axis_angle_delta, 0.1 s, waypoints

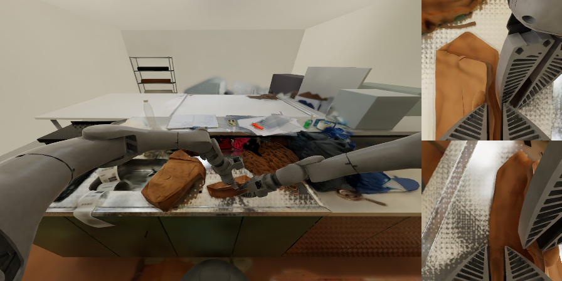R 478 -150 26, 28 50 -82, 86 25 45, 16. L 494 -121 71, 12 -44 -89, -98 -17 -5, 15. Base. Camera 63 24 661, 84 0 -54, -1 -100 0

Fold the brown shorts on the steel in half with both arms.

right position: -0.6 0.0 0.0; rotation: -0.38 0.89 -0.23 0.6; gripper: 2.3
left position: 0.0 0.0 0.0; rotation: -0.22 0.81 0.54 0.3; gripper: 2.4
base: 0.0 0.0 0.0
